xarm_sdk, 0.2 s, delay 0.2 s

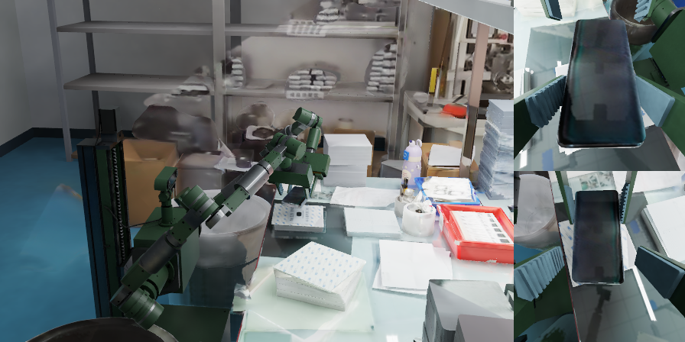R 523 28 136, 16 56 -82, 96 -27 0, 86. L 543 107 105, -17 -65 -74, -97 26 0, 76. Base. Camera 608 -1780 873, -11 93 -34, 99 12 0
right.set_servo_cartesian([523.3, 27.9, 136.0, 179.8, -35.3, 74.7])
right.set_gripper_position(850)
left.set_servo_cartesian([543.0, 107.1, 105.2, -179.8, -42.0, -105.2])
left.set_gripper_position(754)
base.move(0.0, 0.0, 0.0)

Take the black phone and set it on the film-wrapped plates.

right.set_servo_cartesian([513.4, 22.1, 151.8, 179.6, -35.3, 75.4])
left.set_servo_cartesian([543.0, 107.1, 105.2, -179.7, -42.1, -105.3])
left.set_gripper_position(348)
